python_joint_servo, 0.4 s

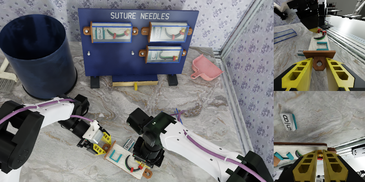R joints 41 92 62 -65 -12 69, 167 -111 71, -20 10 -98, -48 -88 1, 11. L joints -27 123 72 -55 69 107, 225 22 55, -50 -79 -35, -85 53 1, 28. Camera -1 2 841, 51 -11 -85, -4 -99 11
right.servo_j([0.722, 1.611, 1.088, -1.127, -0.209, 1.203])
right.gripper.move(0.011)
left.servo_j([-0.480, 2.140, 1.253, -0.967, 1.206, 1.871])
left.gripper.move(0.028)

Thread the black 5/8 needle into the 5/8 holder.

right.servo_j([0.720, 1.605, 1.084, -1.119, -0.223, 1.183])
right.gripper.move(0.024)
left.servo_j([-0.477, 2.140, 1.252, -0.958, 1.208, 1.858])
left.gripper.move(0.014)
